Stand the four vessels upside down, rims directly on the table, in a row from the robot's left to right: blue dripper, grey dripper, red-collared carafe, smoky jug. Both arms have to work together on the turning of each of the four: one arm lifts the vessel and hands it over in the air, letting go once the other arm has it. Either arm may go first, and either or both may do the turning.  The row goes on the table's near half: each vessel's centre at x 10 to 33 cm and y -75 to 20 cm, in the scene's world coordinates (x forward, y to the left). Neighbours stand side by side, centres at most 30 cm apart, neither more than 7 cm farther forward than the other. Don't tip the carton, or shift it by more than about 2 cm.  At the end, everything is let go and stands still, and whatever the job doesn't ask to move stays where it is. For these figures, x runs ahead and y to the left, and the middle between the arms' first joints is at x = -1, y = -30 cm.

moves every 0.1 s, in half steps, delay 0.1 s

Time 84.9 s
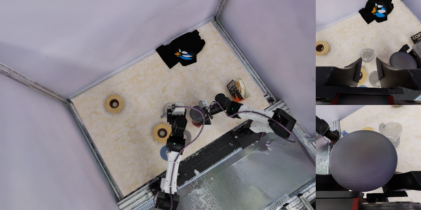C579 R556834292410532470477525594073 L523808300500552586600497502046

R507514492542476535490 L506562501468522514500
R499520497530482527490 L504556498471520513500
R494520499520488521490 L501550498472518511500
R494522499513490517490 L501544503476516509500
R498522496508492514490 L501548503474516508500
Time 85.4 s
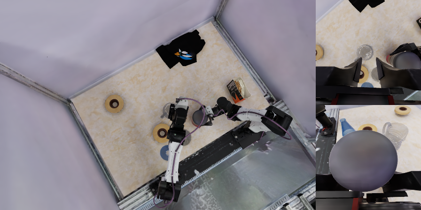C579 R558842291410528467467505594073 L526816302509565575599501487046

R497510498508492514490 L499550497474516508500
R497504498508494514490 L498542496477514507500
R499502495506494513490 L497540498479514508500
R500502493505494510490 L496538495480512507500
R501502494504494509490 L496536495480512507500
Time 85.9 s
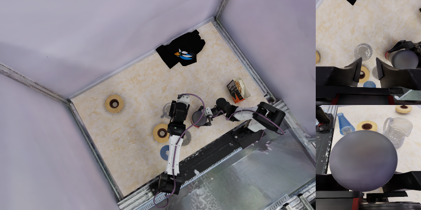C579 R558847291409526467466502594073 L528821303514573567598501478046

R501502494502494508490 L494534494481512505500
R502504492502494508490 L494534494481512505500
R503504490503494507490 L495532492481510505500
R505506491501494505490 L495532492481510505500
R508506491501494503490 L493530491484506504500
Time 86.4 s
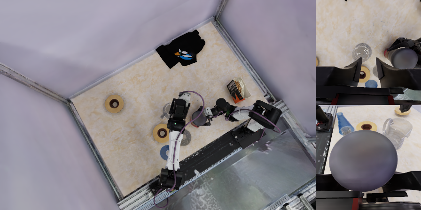C579 R557848291409524467466500594073 L529823304519577560596499471046

R508506491499494502490 L492526490487504506500
R510508492 L490524489490502505500
R510508492 L489520491491502504500
R510508492 L488520493492500505500
R510508492 L488520493492500505500
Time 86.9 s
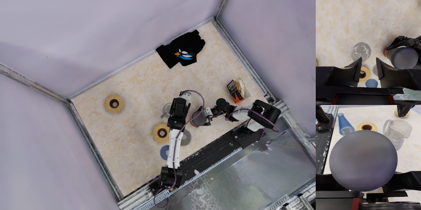C579 R557847291409523466465499594073 L529824304520579558595498470046

R510508492 L490518494492500505500
R510508492 L491514495495500504500
R507508492 L495508497
R506508494 L496502500
R505508496
